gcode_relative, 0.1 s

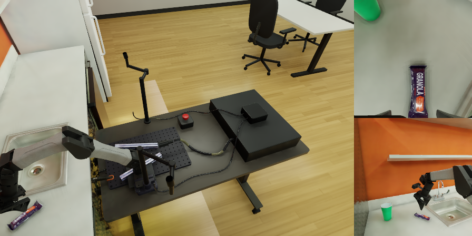R 517 69 216, 38 30 -88, 60 -80 -2, 73. Camera -8 646 1117, -21 -69 -70, -96 29 0

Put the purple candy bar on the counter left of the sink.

M2
